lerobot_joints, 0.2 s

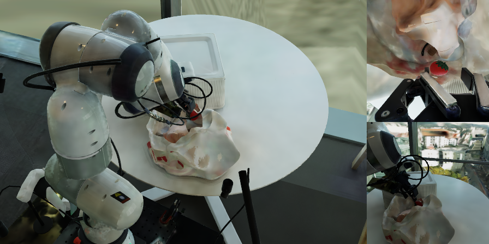R joints -4 2 9 -149 -40 164 47, 492 47 152, 29 -16 -95, 12 98 -13, 56. Camera -307 -410 1200, 55 31 -77, 50 -87 1
{"j1.pos": -4.1, "j2.pos": 2.1, "j3.pos": 8.6, "j4.pos": -149.0, "j5.pos": -39.9, "j6.pos": 163.6, "j7.pos": 47.0, "grip.pos": 67}

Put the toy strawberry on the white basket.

{"j1.pos": -4.0, "j2.pos": 6.2, "j3.pos": 7.6, "j4.pos": -145.4, "j5.pos": -45.1, "j6.pos": 164.0, "j7.pos": 51.5, "grip.pos": 67}
